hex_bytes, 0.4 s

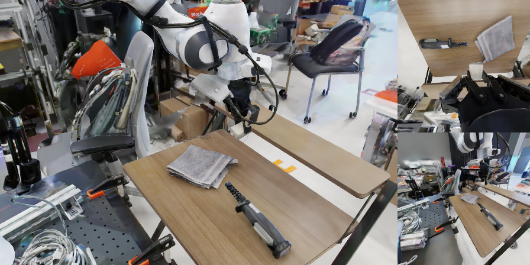R 125 458 775, 18 98 9, -53 2 85, 38. Camera 686, 0 53 85, 100 0 0

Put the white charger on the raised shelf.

5BC84087C7E879B7E6FF7
